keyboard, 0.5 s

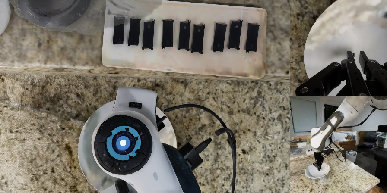R -24 771 -5, 2 100 1, -79 2 -62, 17. Camera 803, -1 99 12, 100 1 0

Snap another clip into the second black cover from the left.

> x1
